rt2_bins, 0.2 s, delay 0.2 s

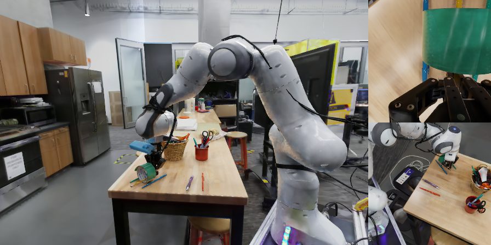R 588 69 19, 1 0 -100, 100 1 1, 6. Camera -63 636 440, 62 -76 -19, -78 -63 -1

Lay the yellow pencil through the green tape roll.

0 128 128 128 128 128 128 255
